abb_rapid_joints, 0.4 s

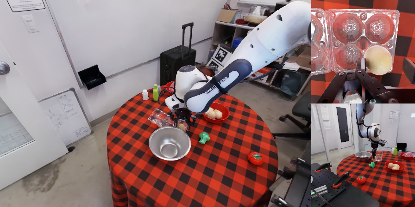R joints -17 55 16 -94 -25 144 -97, 658 -3 51, -2 1 -100, -93 -36 1, 61. Camera 305 489 699, 58 -52 -63, -68 -73 -4
MoveAbsJ [-16.6,55.1,16.4,-93.8,-24.7,144.4,-97.0], vmax, fine, tool0;
g_MoveTo 61.2;

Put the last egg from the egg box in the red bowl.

MoveAbsJ [-14.8,57.3,15.1,-90.7,-25.4,145.0,-95.6], vmax, fine, tool0;
g_MoveTo 56.2;
